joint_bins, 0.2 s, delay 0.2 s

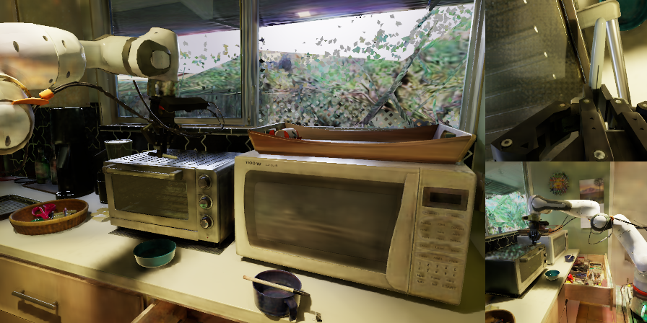R joints -9 36 18 -47 -2 86 -77, 724 43 293, 3 13 -99, -99 16 -1, 11. Camera 52 -625 438, 85 49 -19, 50 -87 -1

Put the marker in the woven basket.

128 128 128 128 128 128 128 1
